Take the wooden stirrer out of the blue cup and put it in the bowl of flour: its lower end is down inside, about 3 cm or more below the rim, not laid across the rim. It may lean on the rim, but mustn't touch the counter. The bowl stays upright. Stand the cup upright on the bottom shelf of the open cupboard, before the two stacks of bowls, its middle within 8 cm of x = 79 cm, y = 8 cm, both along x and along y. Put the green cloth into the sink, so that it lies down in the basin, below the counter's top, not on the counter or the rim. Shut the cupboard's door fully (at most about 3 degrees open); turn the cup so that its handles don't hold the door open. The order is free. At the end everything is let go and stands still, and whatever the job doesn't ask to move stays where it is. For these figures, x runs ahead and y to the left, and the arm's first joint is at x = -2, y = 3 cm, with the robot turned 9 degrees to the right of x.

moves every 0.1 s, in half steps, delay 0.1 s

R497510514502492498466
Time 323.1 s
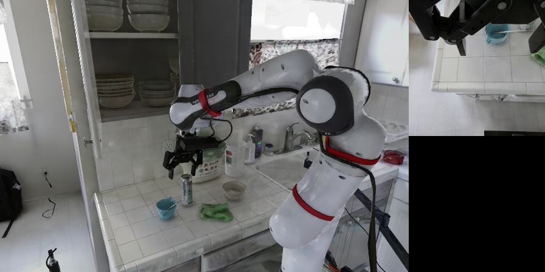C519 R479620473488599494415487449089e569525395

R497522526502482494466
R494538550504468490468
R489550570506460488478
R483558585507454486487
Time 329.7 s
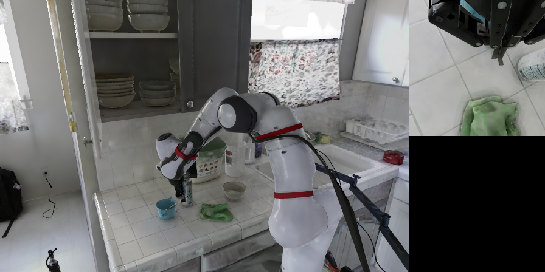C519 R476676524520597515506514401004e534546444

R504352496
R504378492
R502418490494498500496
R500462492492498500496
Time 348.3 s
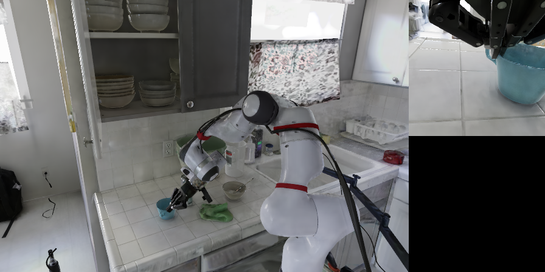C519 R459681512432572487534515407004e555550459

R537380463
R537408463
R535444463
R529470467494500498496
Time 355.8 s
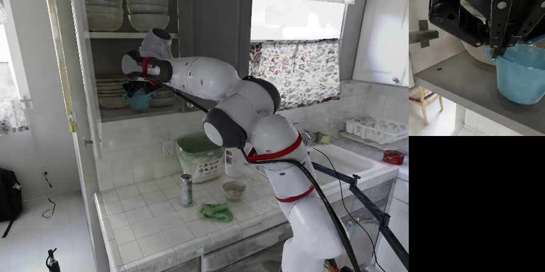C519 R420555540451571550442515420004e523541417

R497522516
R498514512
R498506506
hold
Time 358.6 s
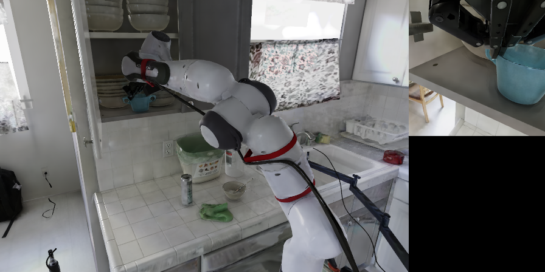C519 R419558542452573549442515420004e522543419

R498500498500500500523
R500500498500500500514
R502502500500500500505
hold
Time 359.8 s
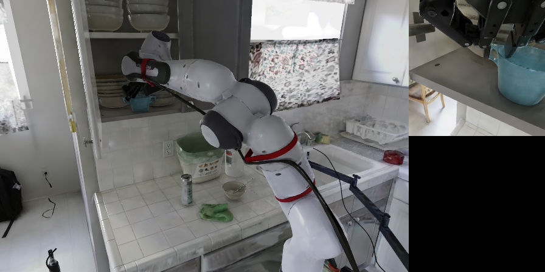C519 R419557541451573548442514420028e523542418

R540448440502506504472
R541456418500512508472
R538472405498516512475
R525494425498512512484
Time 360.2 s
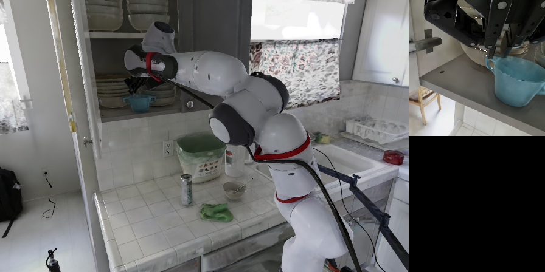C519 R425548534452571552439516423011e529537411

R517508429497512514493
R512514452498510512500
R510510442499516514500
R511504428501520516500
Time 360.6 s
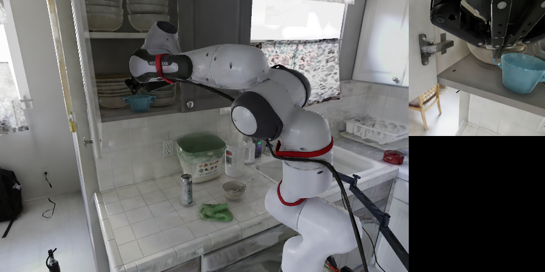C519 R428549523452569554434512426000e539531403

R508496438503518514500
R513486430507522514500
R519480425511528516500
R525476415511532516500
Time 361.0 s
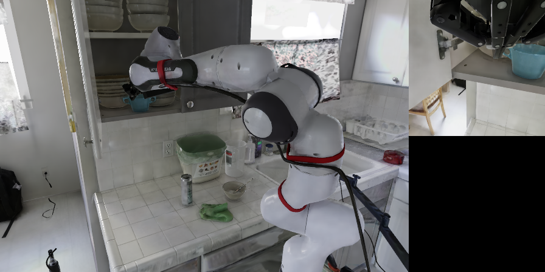C519 R428552513450568554430505429000e543530395

R525474427513530515500
R529474423513530515500
R533476421513532517500
R535478413513532519500
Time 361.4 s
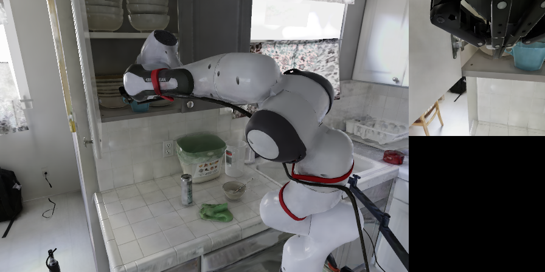C519 R430552501452564559423500436000e542533380

R531478429513528515500
R531478425513528515500
R533478421511528516500
R534480411511530518500
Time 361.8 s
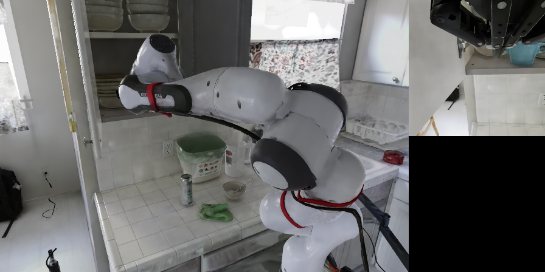C519 R432552490454560566416497445000e543539365

R529482425509526516500
R529484419509526516500
R531486415509528516500
R534488405507530516500
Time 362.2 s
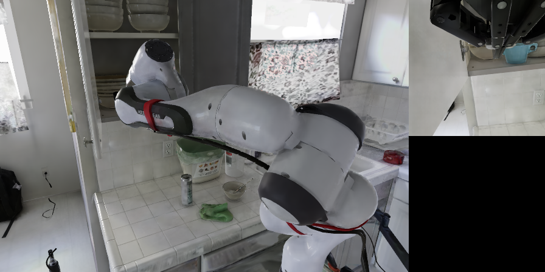C519 R434551479457555571412491453000e544547353

R531488419507526514500
R531488415507526514500
R531490413507528516500
R532490407507530518500
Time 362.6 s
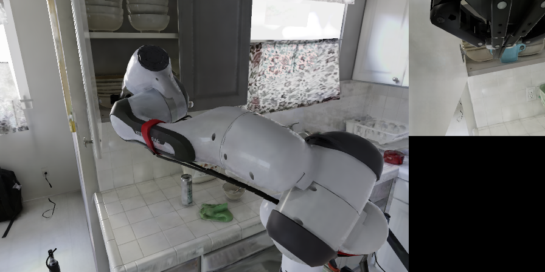C519 R437551467461552576408486462000e546556342

R527492421507526514500
R527492417507526514500
R527494415507528516500
R528492407507528518500
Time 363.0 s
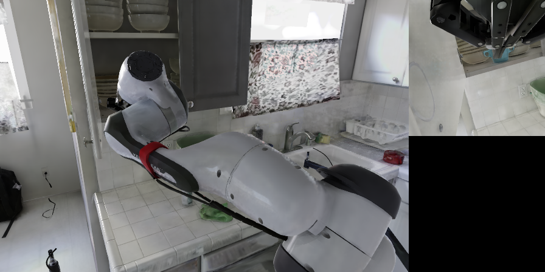C519 R440551455465549580406479472000e548567334

R523492423509524514500
R515492419509526516500
R507492414509530518500
R500492406509534520500
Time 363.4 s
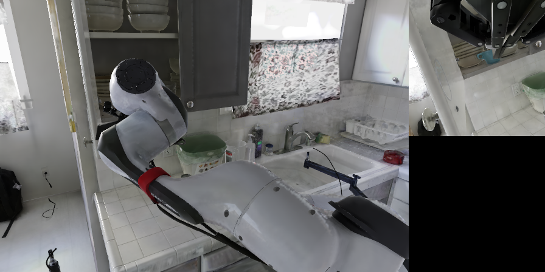C519 R442552443469546584406472481000e550577328

R497490426509528514500
R475490435511530514500e466542497
R454492444511534516500e446526508
R434494445509538518500
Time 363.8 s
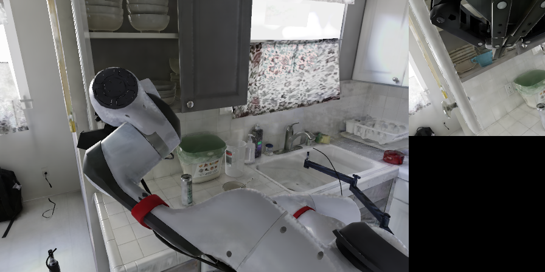C519 R442552431475542587407464491000e549585326

R412494454509536518500
R399492468509536518500
R391492478509536518500e378496553
R410492488510530512500e400490550
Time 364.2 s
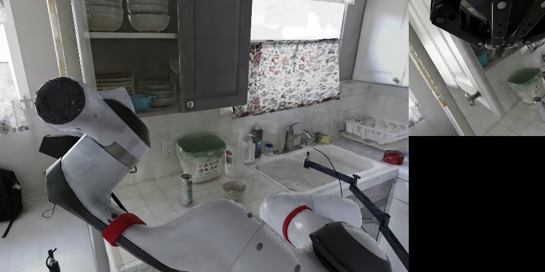C519 R432552423484539590411455503000e541586328

R410494504508526510500
R407496518506522510500
R403494526502520512500
R419494525502516510500
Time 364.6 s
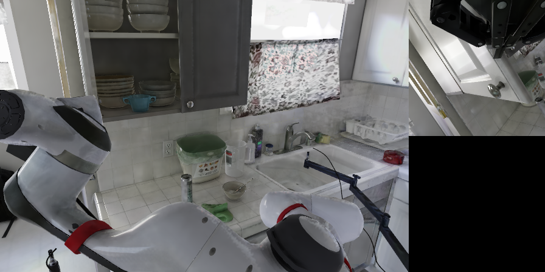C519 R421552424492535593414450511000e528586334

R435496533500512506500
R451498536500508504500
R461502534498506502500
R467506531
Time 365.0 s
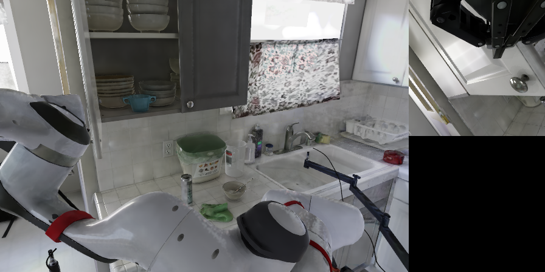C519 R413550430495533594417447515000e519585341

R467508527
R467508523
R467508521
R467508519
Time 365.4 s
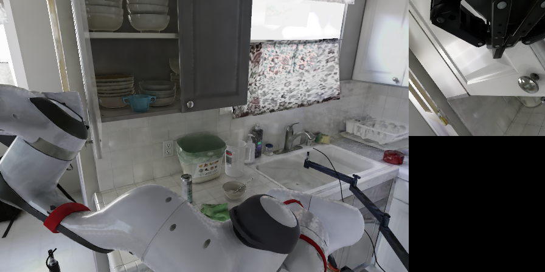C519 R412550434497534594417447516000e517583344

R467508519
R467508521
R467506517
R467506513
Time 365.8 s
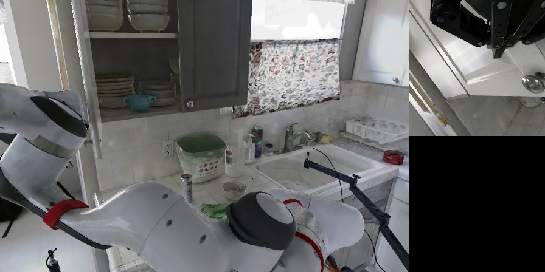C519 R411550436498534594417447517000e515583345

R468506509
R470506505
R470506505
R476504505
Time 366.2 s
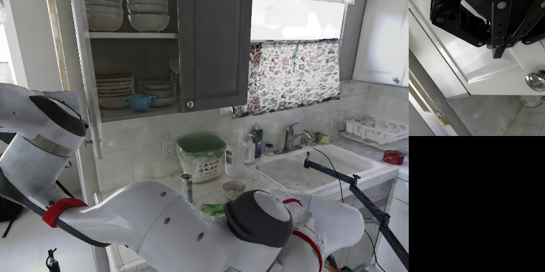C519 R410551437497535594417447517000e515583346

R484502505
R494498504
hold
hold
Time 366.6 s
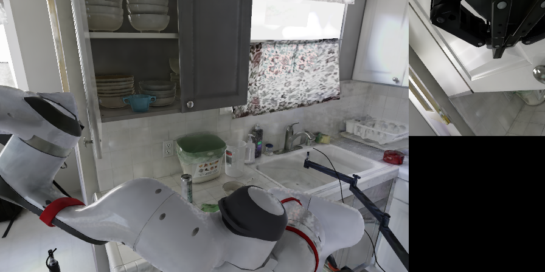C519 R407551438497534594417446517000e513582348

hold
R504504498
R504504498
R504504498
R504504498
R504502498
R504502498
R504502498
R504502498
R504502500
R504502500
R504502500
R504502500
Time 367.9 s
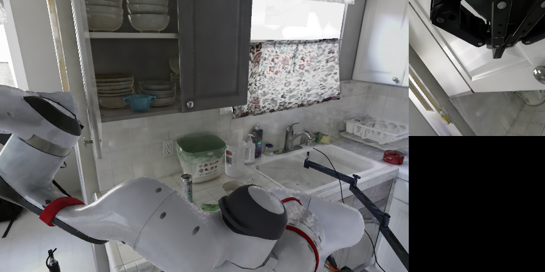C519 R407551438497534594417446516000e513582348

hold
hold
hold
hold
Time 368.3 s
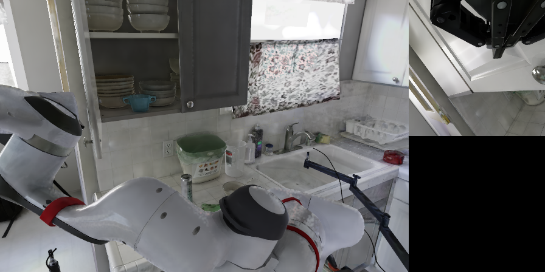C519 R407551438497534594417446517000e514582347

hold
R528500509
R557500518498498498500
R555498518
R569494523500492496500
R579492527500490494500
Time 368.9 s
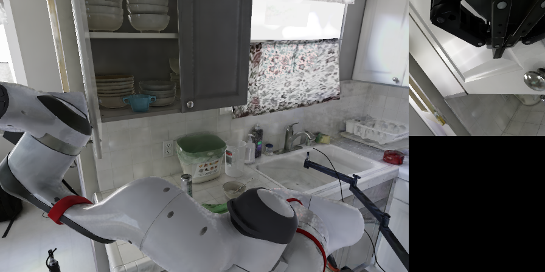C519 R413552440497536593417447518000e517581344

R595490536500488492500
R577490529500492494500
R579488533500490494500
R579488537500488494500
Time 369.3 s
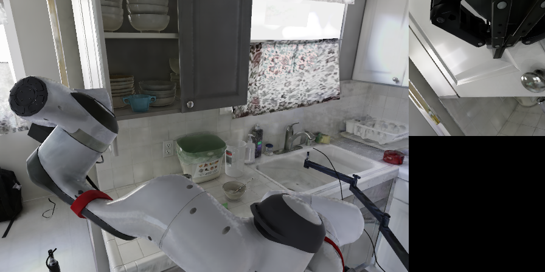C519 R423553443494539592415449516000e525581338

R586488543500486494500
R571488535500488494500
R571488539498488496500
R570488543498486494500
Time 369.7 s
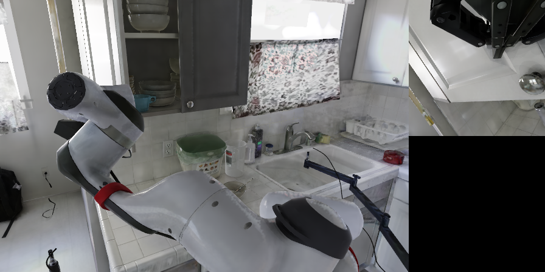C519 R434552449492540591413452513000e532580334

R576490551496484494500
R558490540496486496500
R558492544494486498500
R556490550494484498500
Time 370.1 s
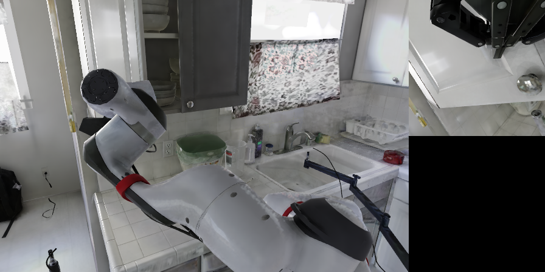C519 R444552455490541591411456510000e538578332

R562490558492482496500
R548490548492484498500e538458505
R548490552492484498500
R546490558492482498500
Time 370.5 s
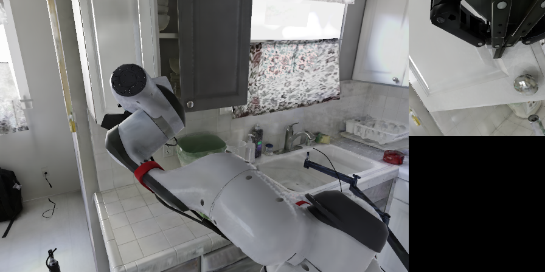C519 R453552463487543589409459507000e542574332

R551488568492482498500
R540488554494486498500
R540488562494486498500
R537486566494484498500
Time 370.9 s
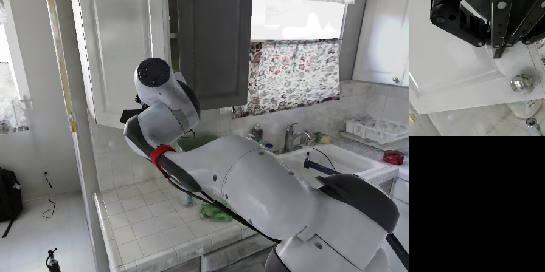C519 R460553472484546587408461504000e546568334

R543486576494482498500
R534486561494486500500
R531486567494484498500
R529484573494484498500
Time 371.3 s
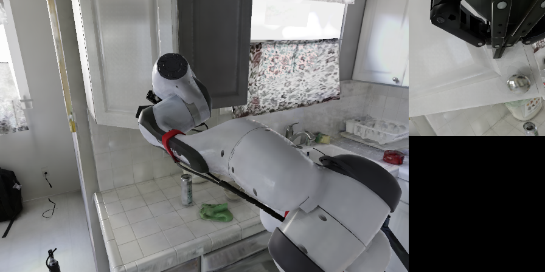C519 R466553481481549585407464500000e547561338

R531482583494482498500
R523482567496486500500
R523480575496486500500
R521480581496486498500
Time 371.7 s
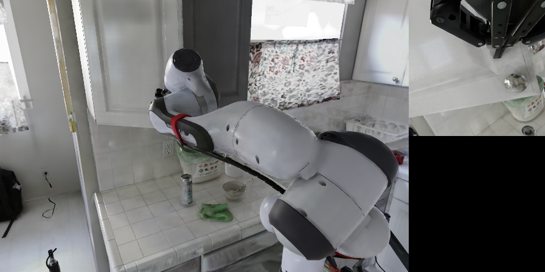C519 R470554491478552582406467496000e549553344

R522478593496484496500
R517474577498488498500
R513470585498488498500
R510466592498488498500
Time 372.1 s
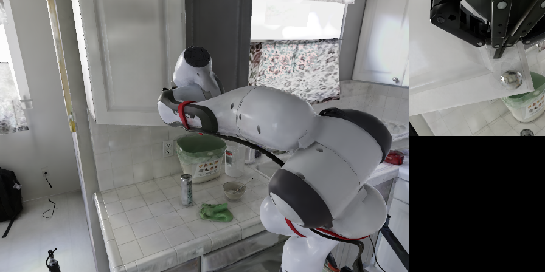C519 R473556501475556579405469492000e550545352

R510464604498486496500
R511462588500490498500
R508462598500490498500
R506462604500490498500
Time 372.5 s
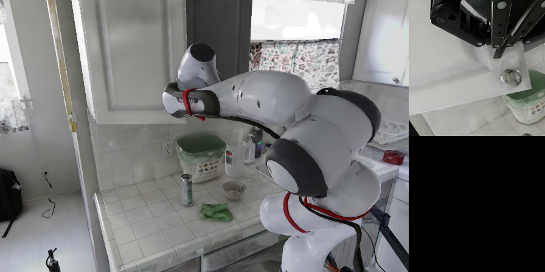C519 R474556511472559576405471487000e550538362

R504460612500488496500
R504460594502490498500
R500460600502490500500
R496460604502490498500
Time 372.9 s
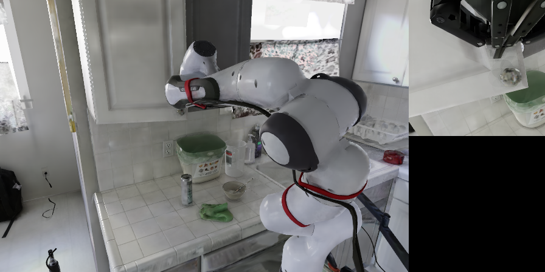C519 R473556522470562573405474483000e550532374

R494460608500490498500
R496460594502492498500
R494460590502494500500
R495460580502494500500
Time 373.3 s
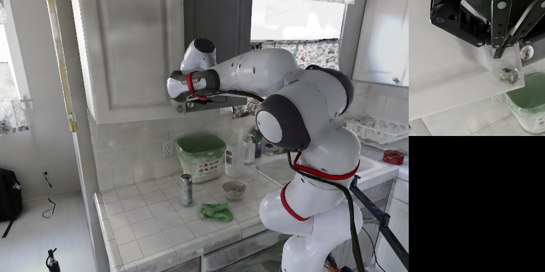C519 R472556533468564570405475479000e551529386

R495460570502494498500
R498460562
R502462554
R506464548502498500500
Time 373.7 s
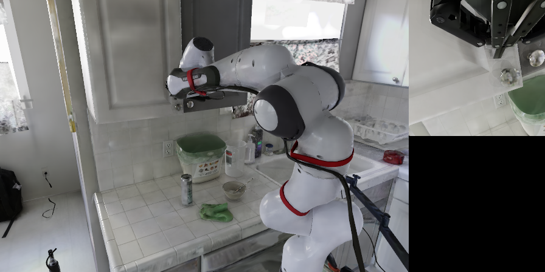C519 R469556541466564569406476476000e551527396

R508464542e510496544
R510464540500500500500
R510466538
R509468536498500502500
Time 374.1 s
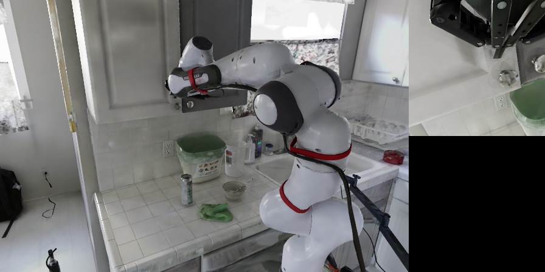C519 R468555545466564569406478474000e552527401

R509468530
R509470522
R511470518
R511470518
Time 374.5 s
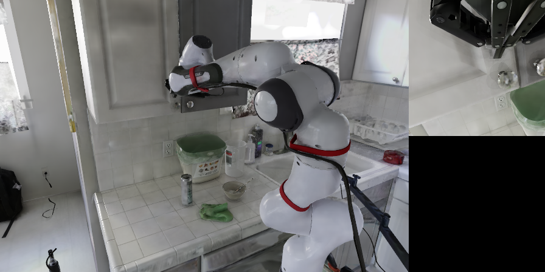C519 R468555547465565568406478473000e553527404

R511470518
R511470518
R511470518
R511470518
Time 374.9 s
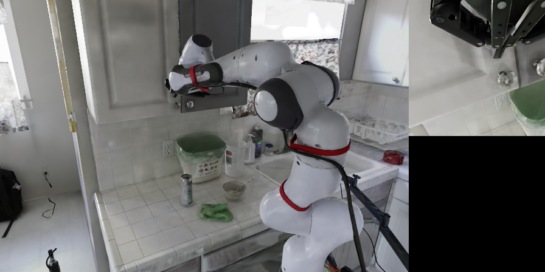C519 R468555547466566567406478474000e553527405

R511470518504502504500
R511472518506502504500
R511472518506502504500
R511472518506502504500
R524480493500506502540
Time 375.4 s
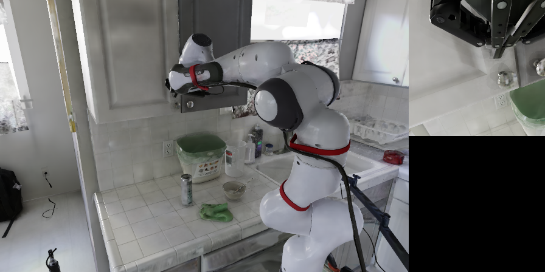C519 R468555547466566566406478474000e553527405

R537488465494510502540
R538490461494510502538
R544506440488512502529
R555524424486514497520
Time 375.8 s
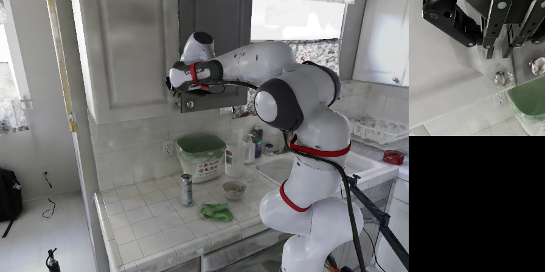C519 R469555545466568565406476477024e553527403

R567538413482516497512
R561528428488512496500
R562542442486514497540
R566558455484514497540
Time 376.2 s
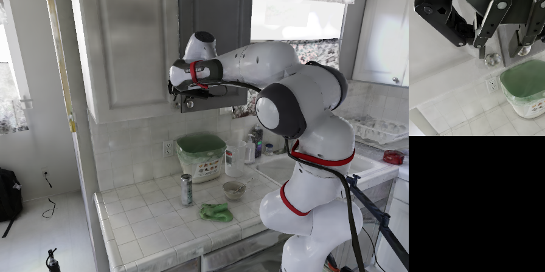C519 R474559537470574560405475483040e552527395

R570576461482516497540
R557558470486514499540
R553560478486514499533
R551566484486514501524
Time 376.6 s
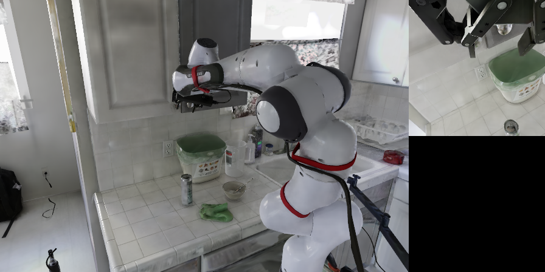C519 R480570534475579555403476490069e552527392

R555576488484516501516
R546560492486514501507
R546564498486514501500
R548568502484514501500
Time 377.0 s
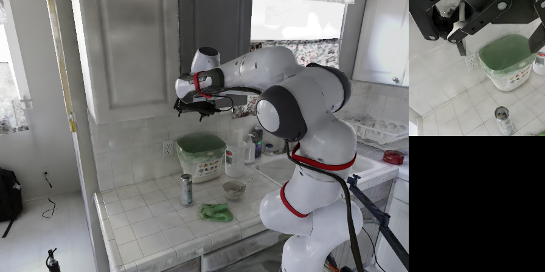C519 R484580532478584550403476496089e552527393

R552580504482516499500
R544562504486514499500
R544566506486514499500
R546570506486514499500
